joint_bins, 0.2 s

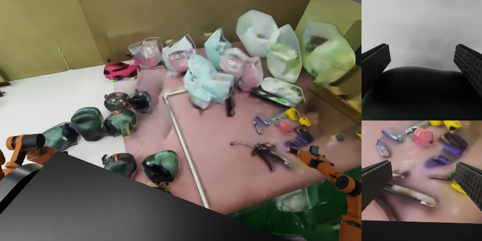R joints 112 -78 -86 -77 17 52 -10, 625 -390 164, 75 1 -66, 1 -100 0, 73. L joints -68 -74 55 -101 -21 78 -16, 193 750 45, 15 17 -97, 71 -70 -1, 73. Torso joints 20. Base. Head 20 53. Camera 56 21 910, 57 20 -80, 34 -94 0

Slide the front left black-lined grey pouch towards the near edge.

128 128 128 128 128 128 128 255 142 110 127 104 134 132 126 255 128 128 128 128 128 128
